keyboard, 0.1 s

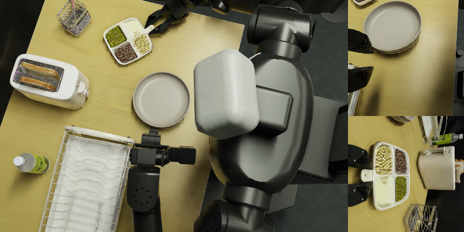R -97 1330 593, -80 38 -46, -50 1 87, 23. L -65 1197 148, 2 96 28, -9 28 -95, 23. Camera 1353, 0 98 19, 100 0 0

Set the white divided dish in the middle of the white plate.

R> r2 x23
